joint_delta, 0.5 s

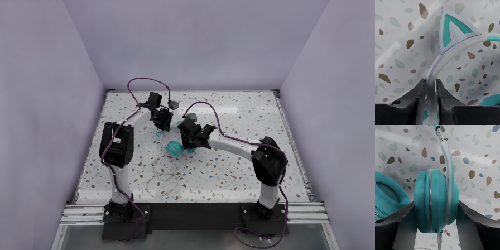R joints 51 108 81 -33 20 31, 310 13 102, 56 15 -82, 24 -97 -1, 50. L joints -15 116 85 -34 22 22, 421 141 66, 28 -47 -84, -69 -71 17, 13. Camera -152 42 965, 55 -1 -83, -1 -100 0

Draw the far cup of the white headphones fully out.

R510469468425522527461 L516509511524458492487
